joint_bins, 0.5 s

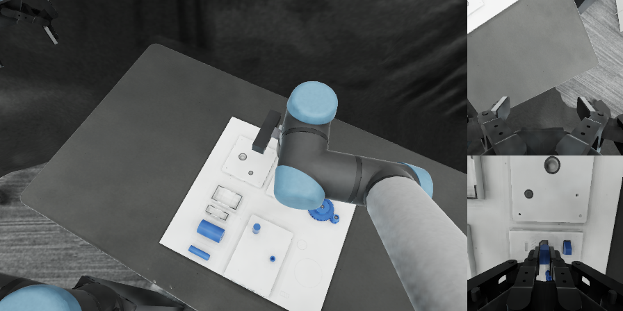R joints -166 -71 114 -134 -90 -76, 477 9 57, 1 0 -100, 100 1 1, 11. L joints -167 -104 100 -86 -90 133, 351 469 363, -1 0 -100, -87 50 1, 85. Camera 154 -10 766, 39 19 -90, 44 -90 0

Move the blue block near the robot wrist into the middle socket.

128 128 128 128 128 128 0 128 128 128 128 128 128 254
